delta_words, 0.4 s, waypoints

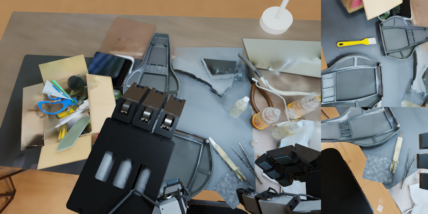R 155 449 -25, -63 78 -8, -73 -62 -31, 85, tips -112 -50 140, -138 -147 138, -112 -166 138, -88 -186 130. L -25 401 31, 0 100 -1, -31 1 95, 114, tips -112 42 144, -161 174 130, -136 197 130, -109 215 121. Camera 613, -8 95 32, 100 8 0

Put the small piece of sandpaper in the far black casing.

R left 1 down 29 near 21 tipnear 12 cw 24 tipleft 21 close 12t500496498i508510500m508510500r508510500 Lt500500500i500499500m501499500r500499500
